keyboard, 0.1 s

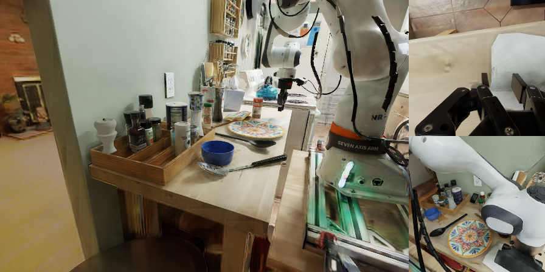R 443 239 1133, -1 100 0, -55 -1 -83, 36. Camera 305, 1 34 94, 100 -3 0

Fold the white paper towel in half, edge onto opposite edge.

> f3 x1
